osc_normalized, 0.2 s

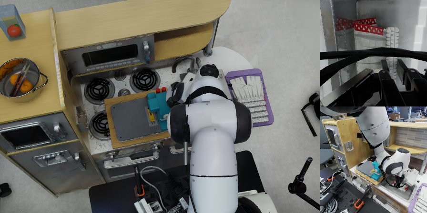R 634 -165 -24, 10 -1 -100, -99 -6 -10, 17. Camera -21 131 1462, 41 -8 -91, -19 -98 0

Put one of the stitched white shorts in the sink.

[-0.001, 0.000, -0.011, 0.000, 0.000, 0.000, 0.31]
